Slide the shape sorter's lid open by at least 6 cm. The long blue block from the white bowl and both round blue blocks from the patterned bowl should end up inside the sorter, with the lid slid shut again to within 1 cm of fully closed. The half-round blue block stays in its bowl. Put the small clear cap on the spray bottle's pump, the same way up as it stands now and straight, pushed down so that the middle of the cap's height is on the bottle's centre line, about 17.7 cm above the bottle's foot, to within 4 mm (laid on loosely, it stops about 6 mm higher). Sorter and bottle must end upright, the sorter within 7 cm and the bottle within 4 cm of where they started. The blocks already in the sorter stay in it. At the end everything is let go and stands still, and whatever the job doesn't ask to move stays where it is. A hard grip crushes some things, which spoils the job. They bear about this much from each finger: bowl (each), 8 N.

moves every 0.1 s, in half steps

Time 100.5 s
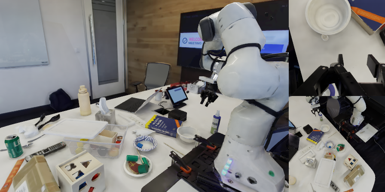C519 R608607508462591483463502593045e584480431

R499538524504506500500
R501538524504504500500
R501538524504504500500
R501536528506504500500
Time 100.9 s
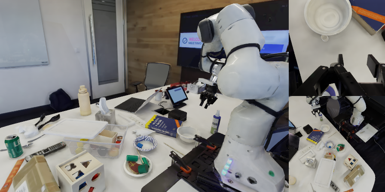C519 R607610507462591482464503593045e584482432

R501534528506504500500
R503532530506504500500
R503526528506502500500
R505520530506502500500
